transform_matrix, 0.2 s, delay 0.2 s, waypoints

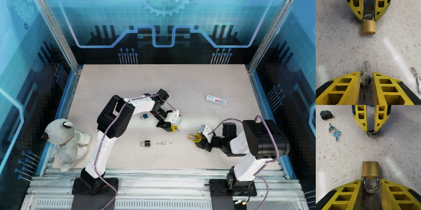R 238 -167 12, 37 79 -48, 90 -43 -1, 20. L 292 -60 21, -32 -66 -68, -90 43 1, 14. Camera -166 19 938, 55 1 -83, 1 -100 -1
right matrix: 0.215 0.902 0.375 0.238 0.433 -0.432 0.791 -0.167 0.875 -0.008 -0.483 0.012; gripper: 0.020
left matrix: -0.285 -0.902 -0.324 0.292 -0.612 0.431 -0.663 -0.060 0.738 0.010 -0.675 0.021; gripper: 0.014

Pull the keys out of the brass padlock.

right matrix: 0.221 0.902 0.371 0.238 0.435 -0.432 0.790 -0.167 0.873 -0.013 -0.487 0.012; gripper: 0.000
left matrix: -0.280 -0.908 -0.313 0.295 -0.637 0.419 -0.647 -0.046 0.719 0.019 -0.695 0.029; gripper: 0.010
